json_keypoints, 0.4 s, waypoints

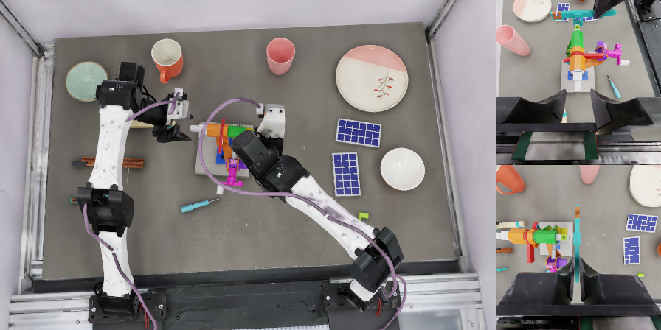R 357 -65 198, 69 -4 -72, -11 -99 -5, 8. L 427 119 186, -11 -84 -52, -99 13 0, 52. Camera -14 -11 1441, 26 -1 -97, -5 -100 0
{"right": {"points": [274.4, -60.2, 284.7, 358.5, -50.9, 198.6, 355.5, -78.3, 197.1]}, "left": {"points": [440.7, 220.6, 249.0, 391.7, 124.1, 186.2, 462.6, 114.6, 186.0]}}

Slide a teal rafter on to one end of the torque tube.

{"right": {"points": [275.2, -59.2, 283.8, 358.8, -59.1, 197.1, 356.4, -79.0, 197.0]}, "left": {"points": [439.1, 219.4, 248.1, 388.3, 123.0, 186.1, 460.1, 113.5, 184.4]}}
